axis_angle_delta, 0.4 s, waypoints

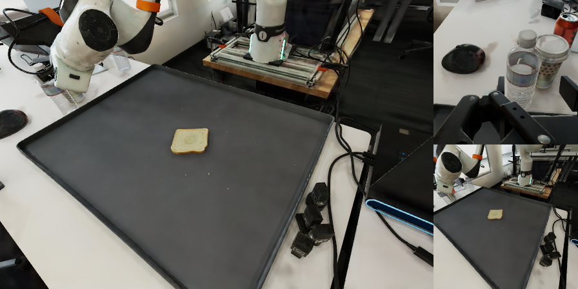R 681 -371 188, 9 -90 -42, -99 -10 1, 66. Camera 878 372 463, -54 -43 -73, -57 82 -6

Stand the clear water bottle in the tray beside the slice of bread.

position: 0.6 -9.9 -0.2; rotation: 0.26 -0.77 -0.59 0.3; gripper: 6.5
